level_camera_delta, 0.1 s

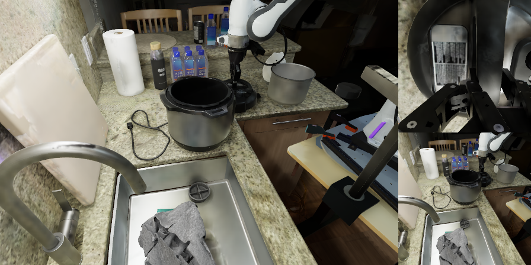R 158 463 909, 2 100 -1, 5 -1 -100, 30. Camera 555, 0 64 77, 100 1 0

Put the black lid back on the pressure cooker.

R496425500500490502470
